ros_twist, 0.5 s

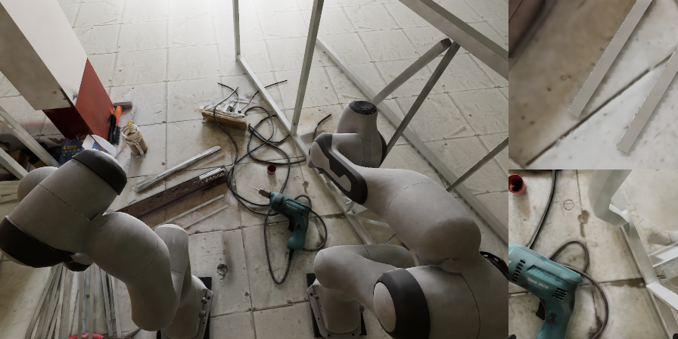R 323 -253 313, -3 2 -100, 0 -100 -2, 78. L 189 509 80, -6 -5 -100, -50 -86 7, 24. Camera -186 38 1127, 54 -3 -84, -4 -100 1

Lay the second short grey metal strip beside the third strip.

right_twist: {linear: {x: 0.000, y: 0.000, z: 0.000}, angular: {x: 0.00, y: 0.00, z: 0.00}}
right_gripper: {position: 0.078}
left_twist: {linear: {x: -0.239, y: 0.088, z: 0.001}, angular: {x: 0.09, y: -0.05, z: 0.77}}
left_gripper: {position: 0.024}
